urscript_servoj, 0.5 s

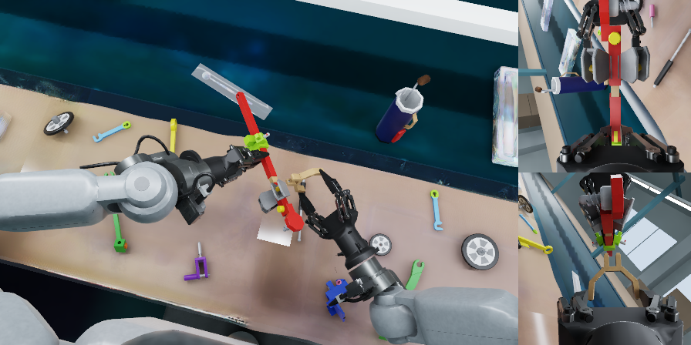R joints 14 37 -121 110 6 11 67, 407 -73 162, 71 70 -4, 47 -44 77, 74. L joints 5 -28 54 -130 28 24 31, 425 33 205, 56 -56 -61, -43 43 -79, 14. Camera 136 -28 1060, 28 7 -96, 24 -97 0
servoj([0.2431, 0.6434, -2.1081, 1.9189, 0.0975, 0.1853, 1.1716]) # right
rq_move(43) # right
servoj([0.0786, -0.4937, 0.9406, -2.2647, 0.4880, 0.4247, 0.5333]) # left
rq_move(215) # left

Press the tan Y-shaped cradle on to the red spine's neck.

servoj([0.1997, 0.6545, -2.0616, 1.9340, 0.0642, 0.1216, 1.1864]) # right
rq_move(74) # right
rq_move(255) # left
